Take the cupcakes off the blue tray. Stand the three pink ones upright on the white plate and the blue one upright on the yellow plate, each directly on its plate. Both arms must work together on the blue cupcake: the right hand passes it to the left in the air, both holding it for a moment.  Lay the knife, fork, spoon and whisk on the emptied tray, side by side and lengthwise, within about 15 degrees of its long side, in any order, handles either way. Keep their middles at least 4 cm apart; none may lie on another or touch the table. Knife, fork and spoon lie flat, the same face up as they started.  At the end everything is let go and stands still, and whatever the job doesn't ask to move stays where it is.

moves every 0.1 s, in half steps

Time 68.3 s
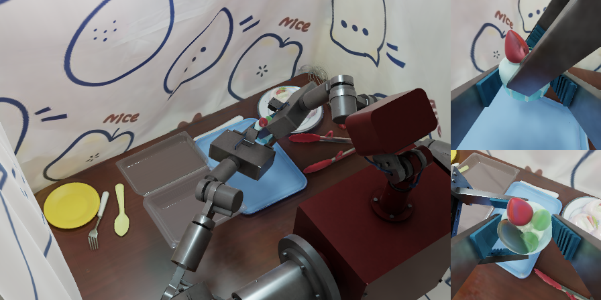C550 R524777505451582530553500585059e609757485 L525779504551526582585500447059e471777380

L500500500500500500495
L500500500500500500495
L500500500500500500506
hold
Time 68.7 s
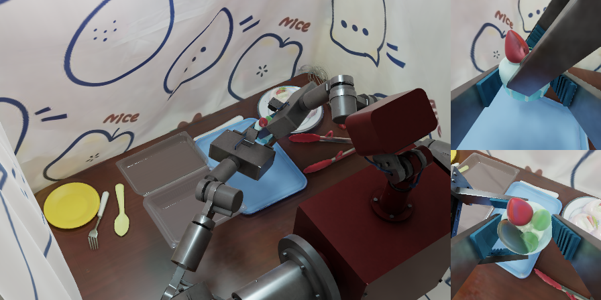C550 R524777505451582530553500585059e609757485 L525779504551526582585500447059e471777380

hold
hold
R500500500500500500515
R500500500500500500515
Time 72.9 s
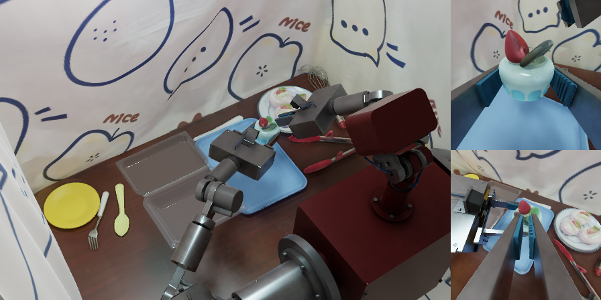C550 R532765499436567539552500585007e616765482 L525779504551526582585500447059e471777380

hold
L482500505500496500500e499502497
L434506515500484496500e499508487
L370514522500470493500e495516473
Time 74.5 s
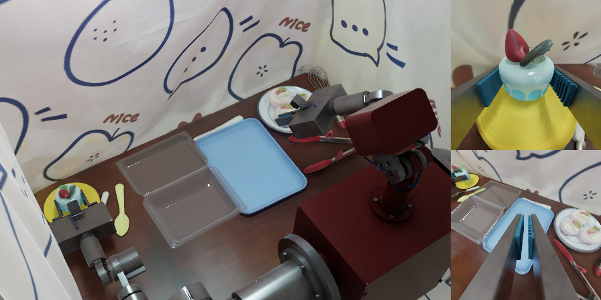C550 R532765499436567539552500585006e616765482 L395804465454526585588500547059e472788351

L500500500
hold
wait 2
L500512500
L500524500
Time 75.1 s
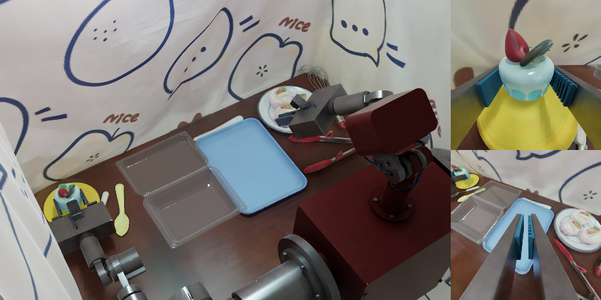C550 R532765499436567539552500585006e616765482 L394805466454525585588500547059e471788351

L500526500
L500526500
L500526500
L500518500
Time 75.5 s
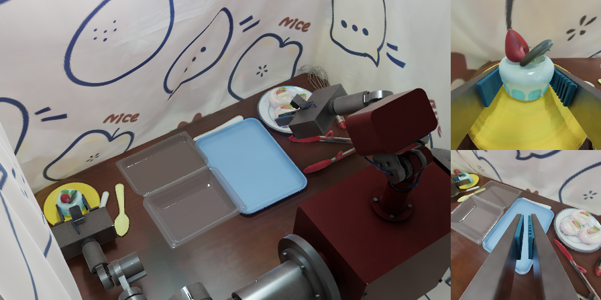C550 R532765499436567539552500585006e616765482 L394810466454526585588500547059e471788351

L500506500500500500515
L500500500500500500515
L500500500500500500506
hold
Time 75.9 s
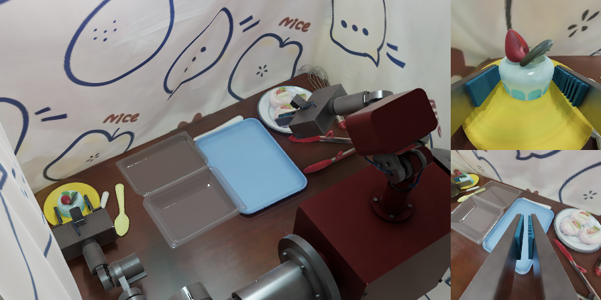C550 R532765499436567539552500585006e616765482 L394811465454526585588500547073e472788350

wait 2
L507482488
L515464476
L524442470
L531424470
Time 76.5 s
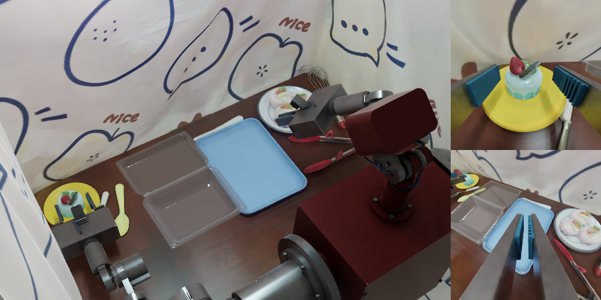C550 R532765499436567539552500585006e616765482 L399801461455526585588501547073e475789347

L535420475
L534422479
L528440485500500500495
L521458489500500500495
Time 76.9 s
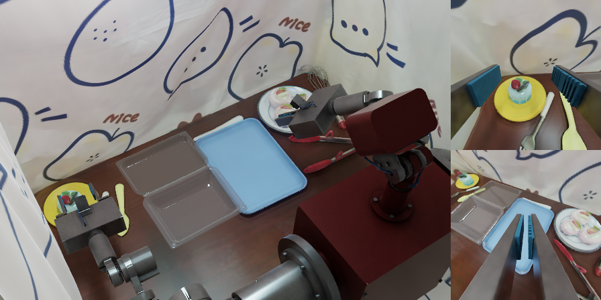C550 R532765499436567539552500585006e616765482 L404786457454525585588501547070e479790346

L509482494498500499493
L501494498500500500493
L500498500500500500493
L500500500500500500493
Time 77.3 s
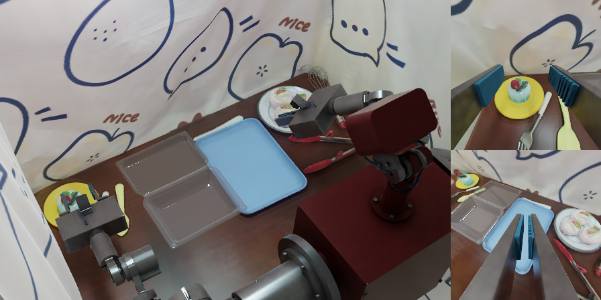C550 R532765499436567539552500585006e616765482 L405784456454526585588501547060e479790346

L500500500500500500493
L500500500500500500493
L500500500500500500493
L500500500500500500493
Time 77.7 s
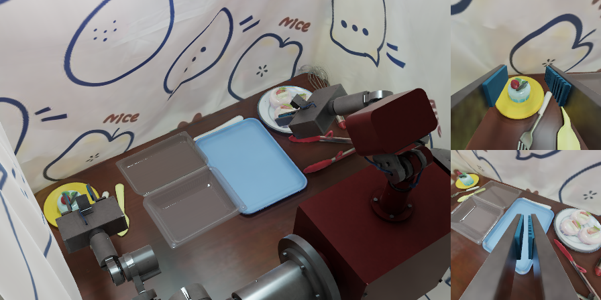C550 R532765499436567539552500585006e616765482 L405785456454526585588501547050e479790346

L500500500500500500493
L500500500500500500493
L500500500500500500493
L500500500500500500493
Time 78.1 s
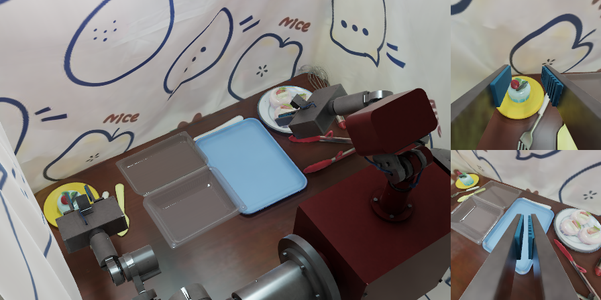C550 R532765499436567539552500585006e616765482 L405785456454526585588501547040e479790346

L500500500500500500493
L500500500500500500493
L500500500500500500493
hold
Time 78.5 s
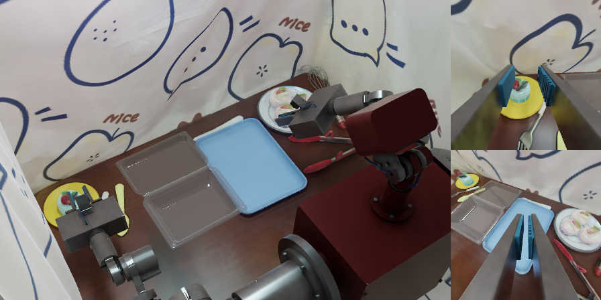C550 R532765499436567539552500585006e616765482 L405785456454526585588501547031e479790346

hold
hold
hold
R490502501e496496502
R465508506502494497500e492486509
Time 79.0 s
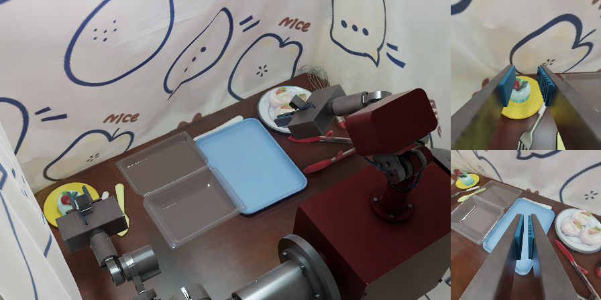C550 R530765500436567539552500586006e615764483 L405785456454526585588501547030e479790346

R437518517504490493500e488474519
R419524527504488493500e485464524
R416528539506490494500e485460524
R422528552505494496500e485458524
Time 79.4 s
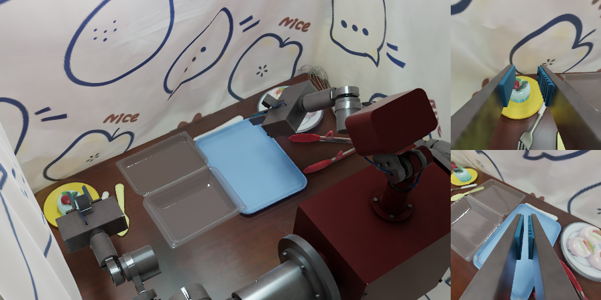C550 R514771506437568536545495589006e612757487 L405785456454526585588501547030e479790346

R435524558504496498500e489460521
R452514553504498500500e492468516
R473506535e496480510
R490502515e498492503
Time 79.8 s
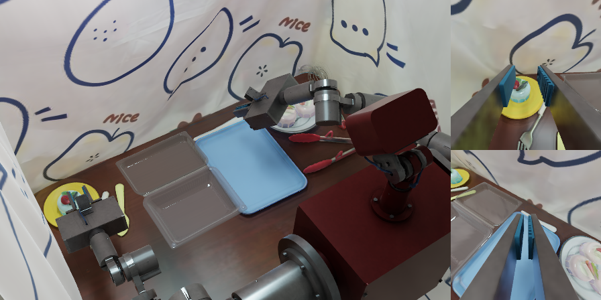C550 R505773515436568537544492590006e611752490 L405785456454526585588501547030e479790346

R498500503
hold
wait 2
R499502502e500500500
R494508506499502502500e498500499
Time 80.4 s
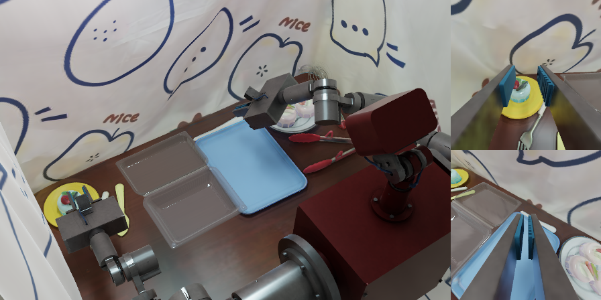C550 R505774516436567537544493589006e610751490 L405785456454526585588501547030e479790346

R485514512500506504500e495500497
R478522519500510504500e493500496
R474528526498512506500e490500494
R470534528499512509500e491502492
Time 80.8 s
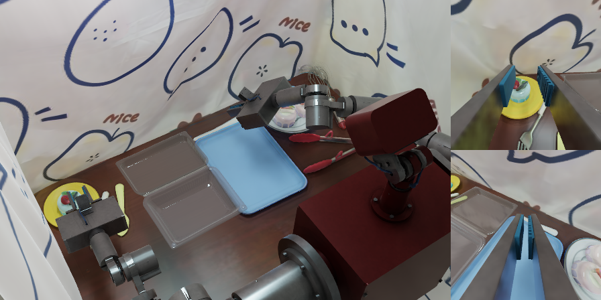C550 R501778520437566541550495586006e609751489 L405785456454526585588501547030e479790346

R469540535501512510500e491502492
R467542541501512510500e488502490
R467542545502512511500e486502489
R468544546503510514500e486502489
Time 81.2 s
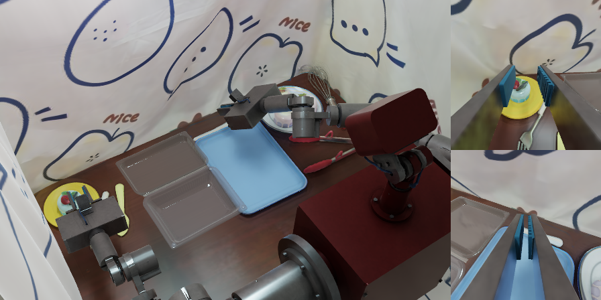C550 R494786529436560547559499581006e607751487 L405785456454526585588501547030e479790346

R470544547505508515500e487504487
R475542548506506513500e484504485
R477540544507504511500e482502484
R479536541507500511500e482502484
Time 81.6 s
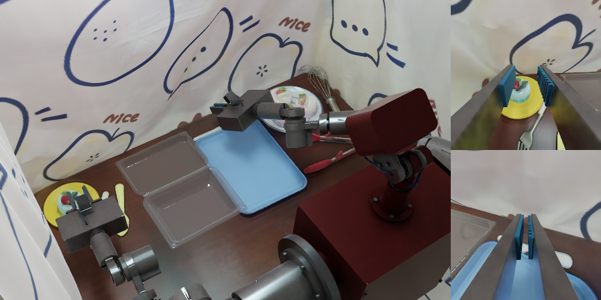C550 R488796540432550553563503578006e603752484 L405785456454526585588501547030e479790346

R482530536507494511500e485504483
R488528530506492509500e485506483
R492526523506490506500e484506480
R497522517505486503500e484506480
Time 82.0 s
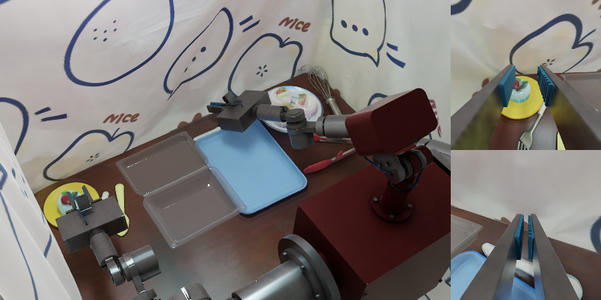C550 R486801546426544551559504581006e600753481 L405785456454526585588501547030e479790346

R500520512503484499500e484506480
R505518508499486497500e484504480
R510512504499486494500e484506480
R515514498500486488500e488506481
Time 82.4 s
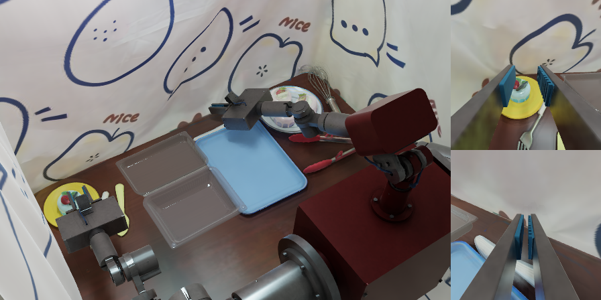C550 R487805548422546542549503587006e596754476 L405785456454526585588501547030e479790346

R519512496496488488500e487506480
R523508493495490485500e489506484
R528504494495492485500e488506481
R529502492495494485500e490506482
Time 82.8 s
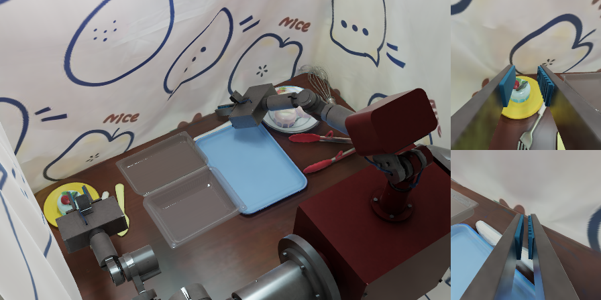C550 R493806547425555535543502590006e594755473 L405785456454526585588501547030e479790346

R530500493495496485500e491506485
R529496495497498486500e492504486
R528496494496500488500e493504489
R523496493498500489500e495504490
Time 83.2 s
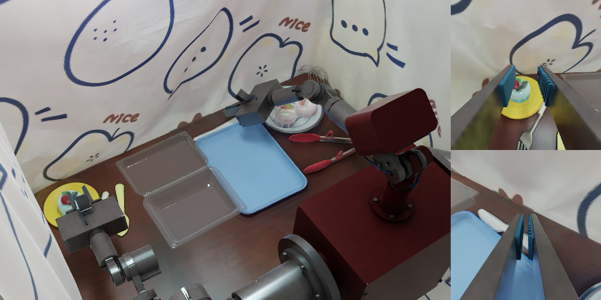C550 R499806546430563533543501590006e592756470 L405785456454526585588501547030e479790346

R519496496498502492500e495502492
R514496497497502493500e498502496
R508498498e498500499
Re498500499
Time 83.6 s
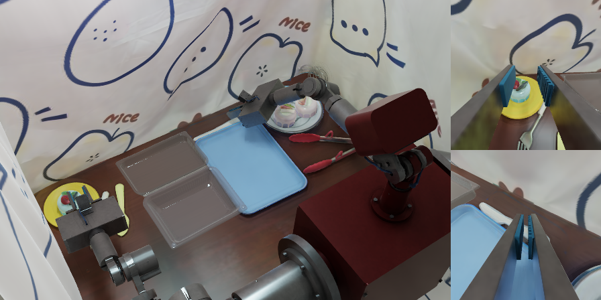C550 R501806544433567532543501590006e592757469 L405785456454526585588501547030e479790346

hold
hold
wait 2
R497512501
R492522502
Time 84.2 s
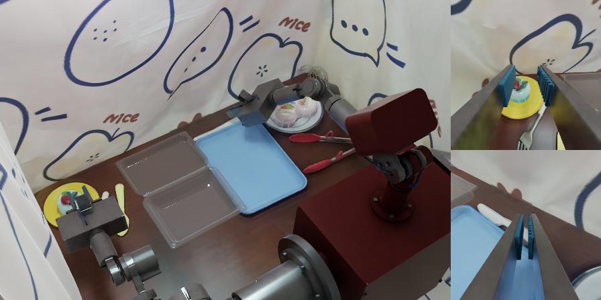C550 R500807544433567532543500590006e592756470 L405785456454526585588501547030e479790346

R491526504500498500500
R493520503
R494518506
R492524505500498500500
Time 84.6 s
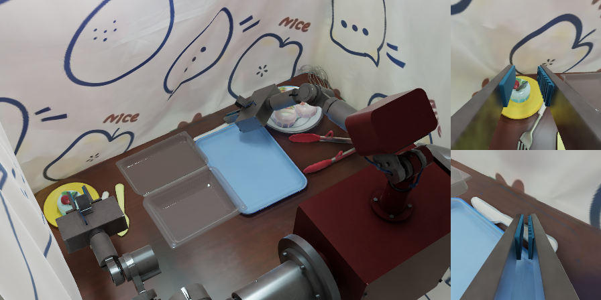C550 R498813544432567531542500591006e594755473 L405785456454526585588501547030e479790346

R494520506
R497514505
R499512502
R506506509500512500500
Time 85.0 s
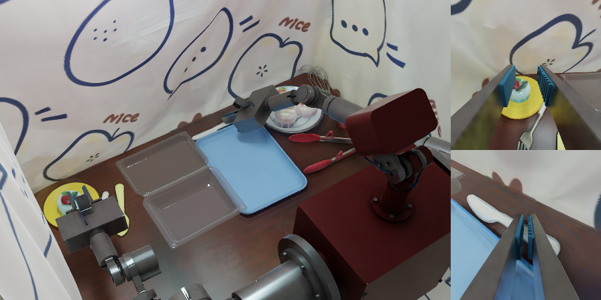C550 R497814546432566532542500591006e596752478 L405785456454526585588501547029e479790346

R512502515500522500500
R513504513501524498500
R512502515500524500500
R507502507500514500500
